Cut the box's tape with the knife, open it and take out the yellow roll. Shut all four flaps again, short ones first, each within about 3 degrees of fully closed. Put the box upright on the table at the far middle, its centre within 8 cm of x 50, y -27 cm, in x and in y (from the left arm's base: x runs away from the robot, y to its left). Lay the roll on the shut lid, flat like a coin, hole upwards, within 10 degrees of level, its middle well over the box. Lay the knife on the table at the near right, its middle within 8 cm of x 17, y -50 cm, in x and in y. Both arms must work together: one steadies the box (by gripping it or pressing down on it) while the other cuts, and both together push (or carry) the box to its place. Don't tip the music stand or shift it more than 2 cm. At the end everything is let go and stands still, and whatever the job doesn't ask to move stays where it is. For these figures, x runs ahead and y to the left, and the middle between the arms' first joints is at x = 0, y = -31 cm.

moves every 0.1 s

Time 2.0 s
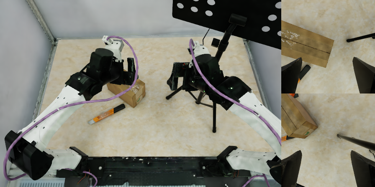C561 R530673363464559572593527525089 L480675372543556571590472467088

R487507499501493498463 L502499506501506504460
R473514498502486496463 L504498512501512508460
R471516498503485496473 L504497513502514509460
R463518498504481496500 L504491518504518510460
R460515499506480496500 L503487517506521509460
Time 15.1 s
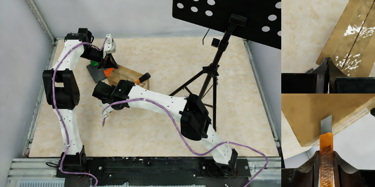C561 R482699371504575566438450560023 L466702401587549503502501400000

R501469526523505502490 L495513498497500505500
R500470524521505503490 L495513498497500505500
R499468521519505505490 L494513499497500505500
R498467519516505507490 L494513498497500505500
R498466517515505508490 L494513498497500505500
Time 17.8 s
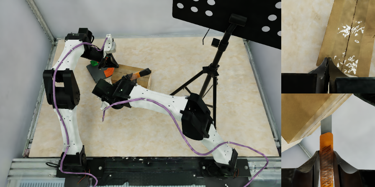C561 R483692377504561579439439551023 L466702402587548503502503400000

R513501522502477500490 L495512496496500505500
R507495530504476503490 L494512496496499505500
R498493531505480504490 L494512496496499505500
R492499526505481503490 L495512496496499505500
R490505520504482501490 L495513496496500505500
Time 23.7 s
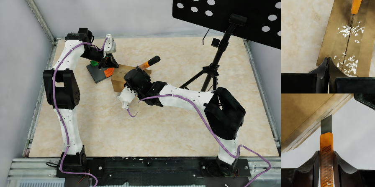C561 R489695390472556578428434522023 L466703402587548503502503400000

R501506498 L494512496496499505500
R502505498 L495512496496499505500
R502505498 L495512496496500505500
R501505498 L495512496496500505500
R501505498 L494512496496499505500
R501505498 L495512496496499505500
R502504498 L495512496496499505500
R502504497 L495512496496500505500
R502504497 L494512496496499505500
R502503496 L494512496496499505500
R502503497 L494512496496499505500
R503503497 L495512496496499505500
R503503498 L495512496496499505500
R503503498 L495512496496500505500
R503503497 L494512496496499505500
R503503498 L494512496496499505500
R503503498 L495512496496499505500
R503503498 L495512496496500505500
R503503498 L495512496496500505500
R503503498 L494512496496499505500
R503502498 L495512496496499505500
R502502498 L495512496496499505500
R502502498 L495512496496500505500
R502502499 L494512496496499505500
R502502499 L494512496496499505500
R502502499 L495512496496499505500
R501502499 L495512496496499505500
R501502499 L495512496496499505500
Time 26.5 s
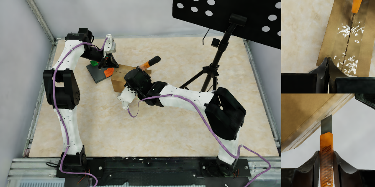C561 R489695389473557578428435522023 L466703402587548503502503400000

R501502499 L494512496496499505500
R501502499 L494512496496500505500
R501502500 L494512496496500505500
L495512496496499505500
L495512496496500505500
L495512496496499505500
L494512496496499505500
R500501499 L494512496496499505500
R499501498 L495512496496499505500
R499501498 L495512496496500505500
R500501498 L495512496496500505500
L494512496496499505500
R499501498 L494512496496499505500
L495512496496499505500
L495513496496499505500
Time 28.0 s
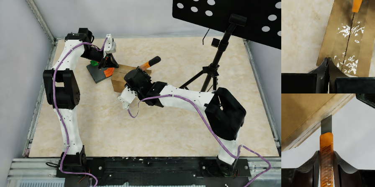C561 R489695389473557578427435522023 L466703402587548503502503400000

L495512496496499505500
L494512496496499505500
L494512496496500505500
L494512496496500505500
L495512496496500505500
L495512496496500505500
L495512496496500505500
R499500499 L495512496496499505500
R499498499 L495512496496499505500
R499498499 L494512496496499505500
R499498499 L494512496496499505500
L494512496496500505500
R499498500 L495512496496500505500
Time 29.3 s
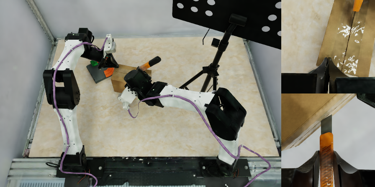C561 R490695389474557578427436523023 L466703402587548503502503400000

R499498500 L495512496496500505500
R499498500 L495512496496500505500
R499498500 L495512496496499505500
R499498501 L495512496496499505500
R499498501 L495512496496499505500
R498498501 L494512496496499505500
R498498501 L494512496496499505500
R498498501 L494512496496499505500
R498498501 L495512496496500505500
R499501500 L495512496496500505500
R500505499 L495512496496499505500
R501508498 L495512496496499505500
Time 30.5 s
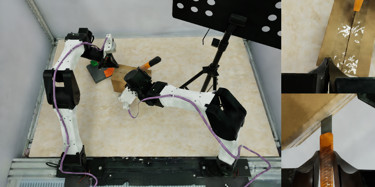C561 R490695388474558578427436523023 L466703402587548503502503400000

R502512497 L494512496496499505500
R503514497 L494512496496499505500
R503517496 L494512496496499505500
R504520495 L495512496496500505500
R504522495 L495512496496500505500
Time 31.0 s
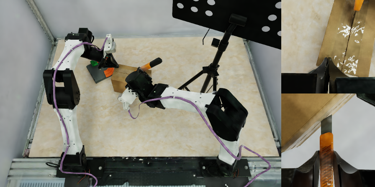C561 R490695388473555579429433522023 L466703402587548503502503400000

R505526494 L495512496496499505500
R506530493498499497490 L494512496496499505500
R506531493497499496490 L494512496496499505500
R506530494496499495490 L495512496496499505500
R505530494495499494490 L495512496496500505500
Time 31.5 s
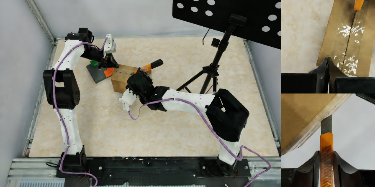C561 R491696388471552581431430520023 L466703402587548503502503400000

R504523496495499494490 L495512496496500505500
R502517498495499494490 L494512496496499505500
R502517498495499494490 L495512496496499505500
R502517498495499494490 L495512496496499505500
R502518498496499494490 L495512496496499505500
R502518499496499495490 L494512496496499505500
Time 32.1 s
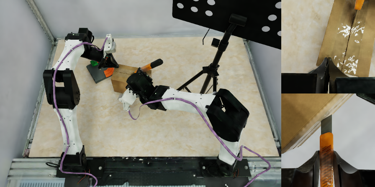C561 R491695388472553580430432521023 L466703402587548503502503400000

R501518499496499495490 L494512496496499505500
R501518499496499495490 L494512496496500505500
R501518499497499496490 L495512496496500505500
R502518499497499496490 L495512496496499505500
R502518499497499496490 L495512496496500505500
R502518499497499496490 L494512496496499505500
R501518499497499496490 L494512496496499505500
R501518499497499496490 L495512496496499505500
R502518499497499496490 L495512496496500505500
R502523498497499496490 L495512496496500505500
R502528498497499496490 L494512496496499505500
R503530498497499496490 L495512496496499505500
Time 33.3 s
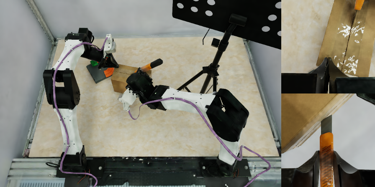C561 R491696388472553580430432521023 L466703402587548503502503400000

R503531499497499496490 L495512496496499505500
R503531500496499496490 L495512496496499505500
R503532501496499495490 L494512496496499505500
R503532502496499495490 L494512496496499505500
R502532502496499495490 L494512496496500505500
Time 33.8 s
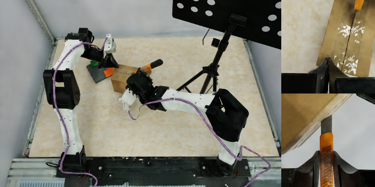C561 R491696388472552581431431520023 L466703402587548503502503400000

R502531503496498495490 L495512496496500505500
R502531502495498495490 L495512496496499505500
R501526502495498495490 L495512496496499505500
R500521502495498495490 L494512496496499505500
R499519502495498495490 L494512496496499505500
R499517502495498495490 L495512496496500505500
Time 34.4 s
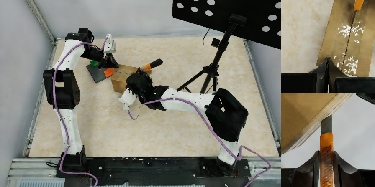C561 R490696388473553580430432521023 L466703402587548503502503400000

R499517502496498496490 L495512496496500505500
R499518502496498496490 L495512496496499505500
R500518502497498497490 L494512496496499505500
R500518502497498497490 L495512496496499505500
R500517502497498497490 L494512496496499505500
R500518502497498497490 L495512496496499505500
R500518501497498497490 L494512496496499505500
R500518502497498497490 L495512496496500505500
R500518502497498497490 L495512496496500505500
R500518502497498497490 L495512496496499505500
R500517502497498497490 L494512496496499505500
R500518502497498497490 L494512496496499505500
R499518501497498497490 L495512496496499505500
R501524501496498497490 L495512496496500505500
R502530500495498497490 L495512496496499505500
R503534500495498498490 L494512496496499505500
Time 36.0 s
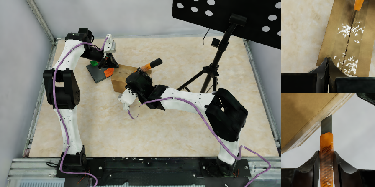C561 R490696388473554580429433521023 L466703402587548503502503400000

R503537500494498498490 L495512496496499505500
R503537501494496497490 L494512496496499505500
R503537502493494497490 L495512496496499505500
R503537501493498496490 L494512496496499505500
R503536500493502496490 L495512496496500505500
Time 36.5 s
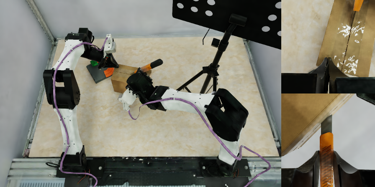C561 R490696388472552580431431521023 L466703402587549503502503400000

R503535501493499496490 L494512496496500505500
R503534502493495496490 L495512496496499505500
R503527501494496495490 L495512496496499505500
R501521500494498495490 L495512496496500505500
R500517501494498495490 L495512496496499505500
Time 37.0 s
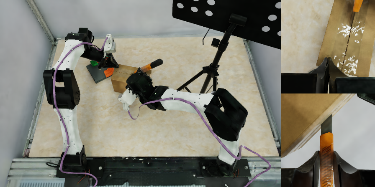C561 R490697388472553580431431521023 L466703402587549503502503400000

R499513501494498495490 L494512496496499505500
R500513501495498496490 L494512496496499505500
R500514500496498497490 L494512496496499505500
R501514501496498497490 L495512496496499505500
R501514501496498497490 L495512496496500505500
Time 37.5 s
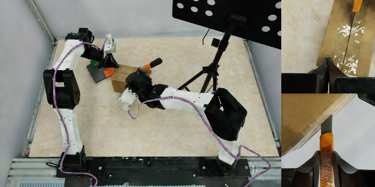C561 R490696389473555579429433522023 L466703402587548503502502400000

R501514501496498497490 L495512496496500505500
R501514501497498497490 L494512496496499505500
R500514500497498498490 L495512496496499505500
R500514500497498498490 L495512496496499505500
R500514500497498498490 L495512496496499505500
R500513500497498498490 L494512496496499505500
R500513500497498498490 L494512496496499505500
R500513500497498498490 L494512496496499505500
R500512500497498498490 L495512496496500505500
R500512500497498498490 L495512496496500505500
R500512500497498498490 L495512496496499505500
R500512500497498498490 L495512496496499505500
R500512500498499498490 L494512496496499505500
R500512500498499498490 L494512496496499505500
R500512500498499498490 L494512496496499505500
R500511500498499498490 L495512496496500505500
R500511500498498498490 L495512496496500505500
R500511500498499498490 L495512496496499505500
R500511500498499498490 L495512496496499505500
R500511500498499498490 L495512496496499505500
R500511500498499498490 L494512496496499505500
R500511500498499498490 L494512496496499505500
R500504500 L494512496497499505500
R500497500499500499490 L495512496496500505500
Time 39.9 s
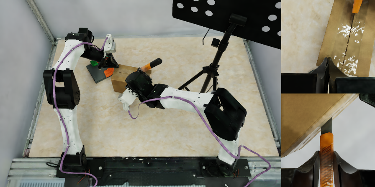C561 R490697389473556578429434523023 L466703402587549503502502400000

R500491500 L495512496496500505500
R500484500500500500490 L495512496496499505500
R502477501 L494512496496499505500
R502470502 L494512496496499505500
R506470503498501502490 L494512496496499505500
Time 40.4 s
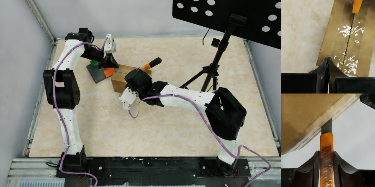C561 R490697388473561575427436526023 L466703402588548502502502400000

R511469505494501504490 L495512496496499505500
R516472508489502507490 L495512497497499506500
R520474509485502509490 L495512497497500506500
R525476510482503509490 L494513497497500506500
R529477511480504509490 L493512498498499506500
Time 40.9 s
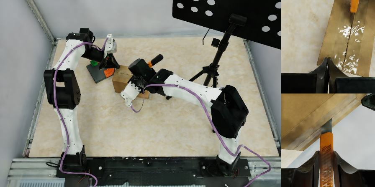C561 R492697389467575557429441537023 L467702401588548501501500400000

R531479512480505509490 L492512499498499506500
R533481513480506508490 L490512501499499506500
R529481511487506505490 L489513501498498506500
R524482512489506505490 L489512501499498506500
R517481513492505506490 L489512502499498506500
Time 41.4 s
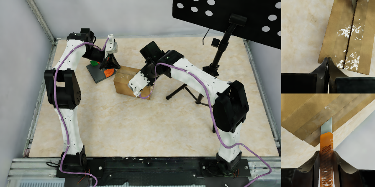C561 R501697390465587534432451555023 L468702400588548500500500400000

R515480514493504506490 L489513501499498506500
R511480515498504506490 L489513501498498506500
R506479517500503506490 L489513501498498506500
R503478518501502507490 L489512501498498506500
R503478520500502507490 L489512501498498506500
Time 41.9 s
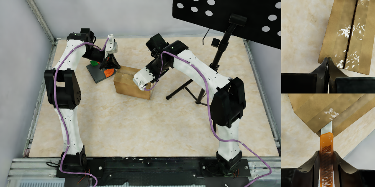C561 R507698389465592518434462565023 L468703400588548500500500400000

R503478522500502508490 L489512501499498506500
R503477522503502507490 L489512501499498506500
R500476523507501507490 L489512501499498506500
R497474523511501506490 L489512500498498506500
R495473524513501505490 L489512500498498506500
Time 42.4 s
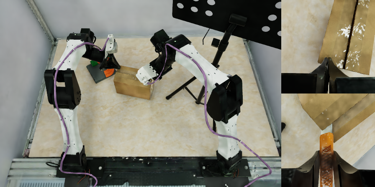C561 R510700388463593507436469570023 L468703400588548500500500400000

R493473526515501505490 L489512501498498506500
R492472527515501506490 L489512500498498506500
R492472528516501506490 L489512501499498506500
R492473527516501506490 L489512501499498506500
R491474528516501506490 L489512501498498506500
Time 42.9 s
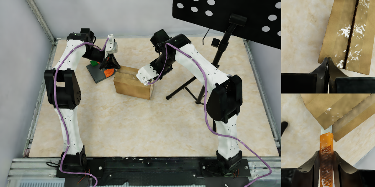C561 R510699388465593507436470571023 L468703400588548500500500400000

R490475527515501507490 L489512500498498506500
R490476524514500507490 L489512500498498506500
R491480520511500506490 L489512501499498506500
R492484514509500505490 L489512501499498506500
R493486510507500504490 L489512500498498506500
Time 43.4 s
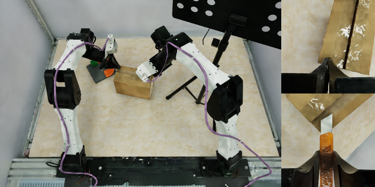C561 R509696393462591516437462568023 L468703400588548500500500400000

R495490506505500503490 L489512500498498506500
R497493502502500502490 L489512500498498506500
R499496499 L489512500498498506500
R500499498 L489512500498498506500
R500500498 L489512500498498506500
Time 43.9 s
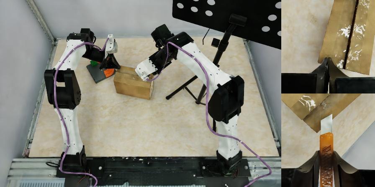C561 R508693395460589519438458566023 L468703400588548500500500400000

R500501498 L489512501498498506500
R500501498 L489512501498498506500
R500501498 L489512501499498506500
R500501498 L489512501499498506500
R499501498 L489512501499498506500
R500501498 L489512500498498506500
R500501498 L489512500498498506500
R500502498 L489512500498498506500
R500501498 L489512500498498506500
L489512500498498506500
L489512500498498506500
L489512501498498506500
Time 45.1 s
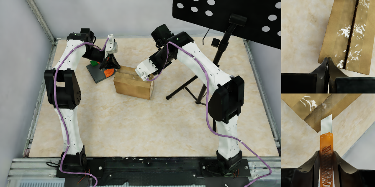C561 R508693394460590518438458567023 L468703400588548500500500400000

L489512501498498506500
R499509498 L491512501499498506500
R499517496500499500490 L492512501499498506500
R499521493 L494512500499498506500
R499522490 L496512500499499506500
R496514488 L495512500499499506500
R492507486503499502490 L495512500499499506500
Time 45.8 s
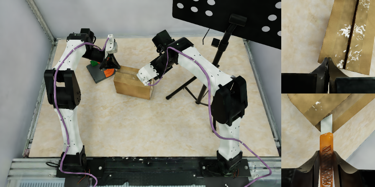C561 R509699391460590517437460567023 L468703400588548501501500400000

R490498483 L494512501499498506500
R490491483 L494512501499498506500
R492485483 L493512501499498506500
R494482481 L493512501499499506500
R497488484 L493512501499499506500
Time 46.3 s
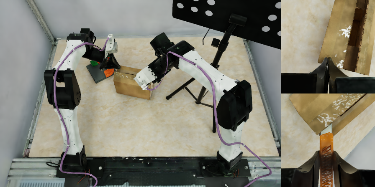C561 R506694385457589518437457564023 L468703400588548501501499400000

R497491482 L494512500499499506500
R497494481499502498490 L494512500499499506500
R496496480499502498490 L494512500499499506500
R498498484499502498490 L493512501499499506500
R499504485499503498490 L493512500499499506500
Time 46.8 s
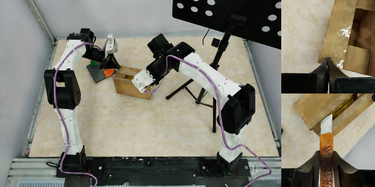C561 R504689380456588518437455564023 L468703400588548501501499400000

R502509487499503497490 L493512500499499506500
R502513486498503496490 L494512500499499506500
R500513487499502497490 L494512500499499506500
R499513489500502497490 L494512500499499506500
R499513489500502497490 L493512500499499506500
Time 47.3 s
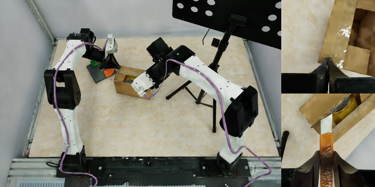C561 R504690375457589517437457565023 L468703400588548501501499400000

R499511492500502498490 L494512500499499506500
R500510495500502498490 L494512500499499506500
R500509498500502498490 L494512500499499506500
R500509499500502498490 L493512501499499506500
R500509499500502498490 L493512501499499506500
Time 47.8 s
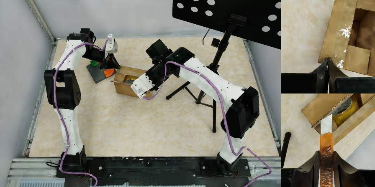C561 R504690374457589517437457565023 L468703400588548501501499400000

R500509499500502498490 L493512500499499506500
R501509499 L494512500499499506500
R501507499 L494512500499499506500
R501503500 L494512500499499506500
L493512500499499506500
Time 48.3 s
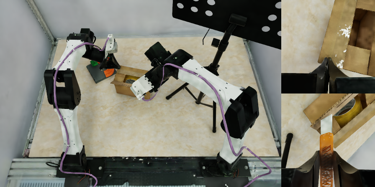C561 R504693374459589518438458566023 L468703400588548501501499400000

L493512500499499506500
L493512500499499506500
L494512500499499506500
L494512500499499506500
R505485500500502501490 L494504500499499506500
R510471499499505502490 L493495500499499506500
R511468488497512506490 L497486500499498506500
R510468478495519509490 L500477501499498506500
